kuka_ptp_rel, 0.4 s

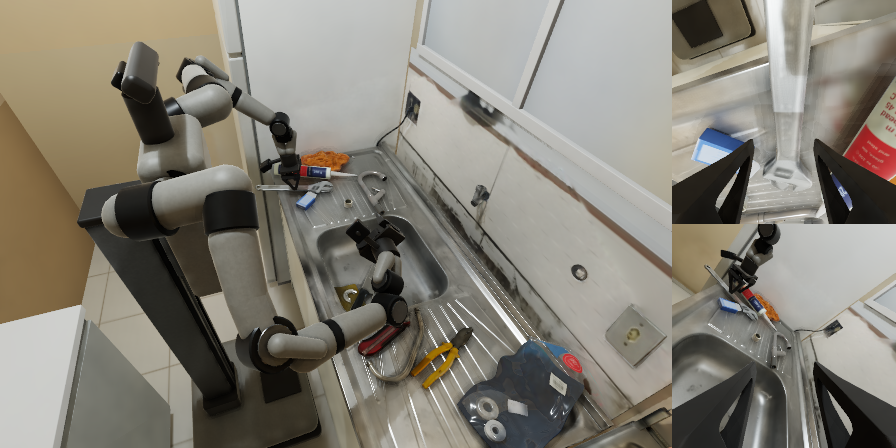R joints -11 51 -27 -97 10 -54 -47, 415 -68 214, 8 99 -9, 70 1 71, 54. L joints -14 89 -37 -114 -112 -46 2, 302 390 41, 12 -4 -99, 28 96 -1, 57. Camera 127 -670 854, 22 68 -70, 95 -30 0

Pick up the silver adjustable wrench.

R: GRIP(54.7)
L: PTP_REL {A1 1.23, A2 -1.90, A3 0.06, A4 1.58, A5 -1.57, A6 0.56, A7 -0.04}
L: GRIP(58.2)
